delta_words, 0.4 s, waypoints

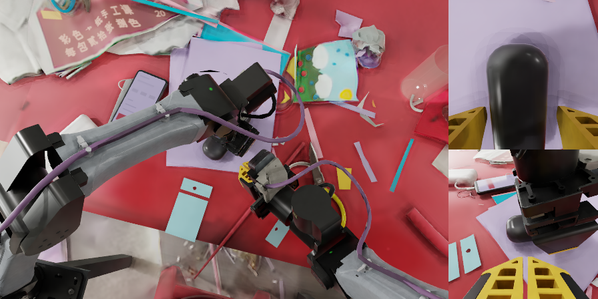R 52 668 134, -63 39 67, 73 -1 68, 0. L 21 703 223, 14 97 17, 80 -1 -61, 62. Camera 736, 1 97 25, 100 -2 0

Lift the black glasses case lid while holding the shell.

R open 1 L left 1 up 6 away 1 cw 1 close 4
